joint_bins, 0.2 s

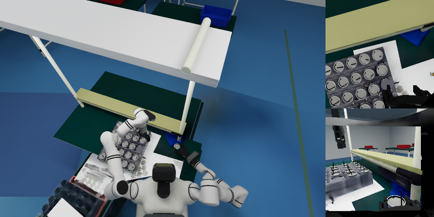R joints -4 85 -139 -97 -150 15 184, 359 -115 95, 73 61 -30, 64 -77 -1, 47. L joints -84 -75 118 65 91 108 -195, 371 138 235, 0 0 -100, -58 -81 0, 61. Camera -123 14 1387, 55 0 -84, 1 -100 1

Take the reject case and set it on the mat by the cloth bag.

128 124 129 135 129 134 131 150 128 128 129 128 127 127 128 254
